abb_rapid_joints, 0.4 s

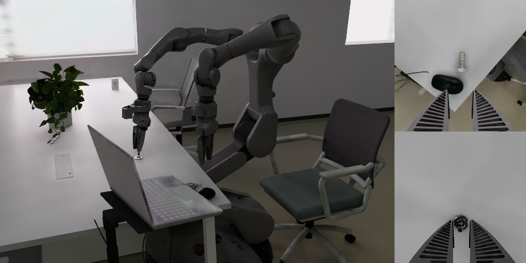R joints 15 -18 -126 -64 150 -49 -32, 599 -94 60, 17 4 -99, 25 -97 0, 32. L joints -57 58 155 -114 -80 62 -24, 414 343 152, 0 0 -100, -77 -64 0, 46. Camera 964 1745 817, -32 -88 -34, -94 34 0
T_ROB_R: MoveAbsJ [15.4,-17.6,-126.5,-63.9,150.2,-48.8,-32.2], vmax, fine, tool0;
T_ROB_R: g_MoveTo 31.6;
T_ROB_L: MoveAbsJ [-57.3,57.6,155.3,-113.8,-80.0,61.5,-24.5], vmax, fine, tool0;
T_ROB_L: g_MoveTo 45.9;

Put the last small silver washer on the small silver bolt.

T_ROB_R: MoveAbsJ [21.1,-23.8,-126.3,-76.7,153.1,-44.6,-37.2], vmax, fine, tool0;
T_ROB_R: g_MoveTo 32.1;
T_ROB_L: g_MoveTo 46.6;
